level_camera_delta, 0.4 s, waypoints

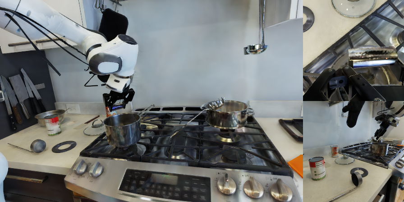R -181 233 810, -30 83 47, 84 1 54, 63. Camera 426, -2 25 97, 100 9 0

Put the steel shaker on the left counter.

R430477485495483495460
